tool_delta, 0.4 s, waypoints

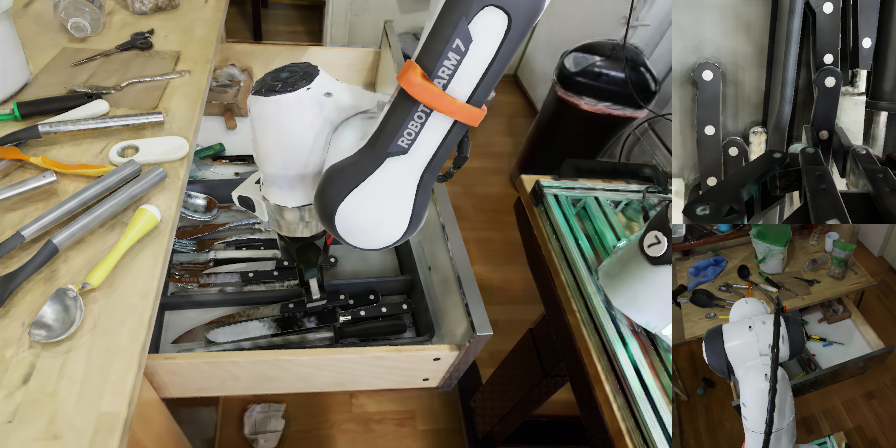R 2 567 345, 11 99 -11, 20 -13 -97, 17. Camera 630, 5 75 66, 100 -6 0

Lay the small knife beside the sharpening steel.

R486489497502497504483
